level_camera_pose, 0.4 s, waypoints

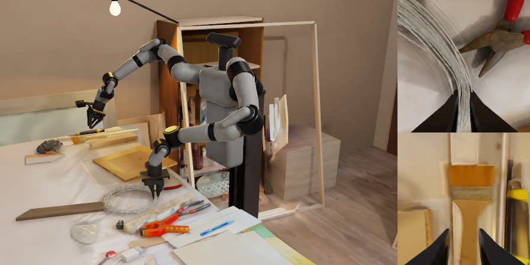R -531 722 2082, -42 90 -11, -45 -9 89, 29. L -161 793 1486, 0 100 -1, 96 0 26, 11. Base. Camera 805, 0 34 94, 100 0 0
R367680770458590489455491589029 L460698622500600499596500526011 B500500500

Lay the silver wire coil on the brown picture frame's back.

R367681770458590489455490589029 L459687623499600498596501528000
